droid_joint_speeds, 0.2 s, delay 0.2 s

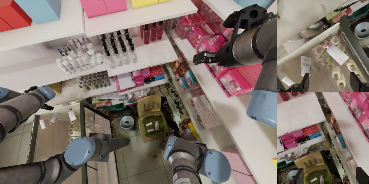R joints 75 -126 113 -104 -82 -12, 374 -228 308, 48 2 -88, -1 -100 -3, 87. L joints 133 -87 131 -143 -88 55, 223 714 -39, 8 12 -99, -19 -97 -14, 70. Camera 76 2 650, 41 9 -91, 9 -99 -6

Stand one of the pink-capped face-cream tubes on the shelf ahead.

[0.00, 0.00, 0.00, 0.00, 0.00, 0.00, 0.00, 0.19, 0.56, -0.42, 0.09, 0.20, 0.21, 0.21]
